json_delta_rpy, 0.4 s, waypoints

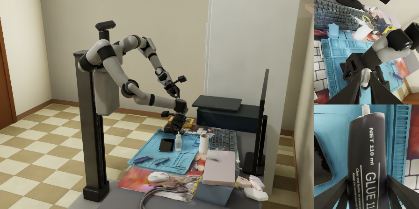R 429 5 40, -22 14 -96, 4 99 13, 48. L 405 107 221, 64 -65 -40, -31 -70 65, 12. Camera 900 -1663 843, -31 89 -34, 94 33 0

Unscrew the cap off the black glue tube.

{"right": {"position": {"x": 0.8, "y": 1.0, "z": -7.7}, "rotation": {"roll": -0.1, "pitch": 0.0, "yaw": 0.0}, "grip": 0.07}, "left": {"position": {"x": -0.9, "y": 0.9, "z": -2.1}, "rotation": {"roll": -0.1, "pitch": 0.5, "yaw": -0.2}, "grip": 0.00}}
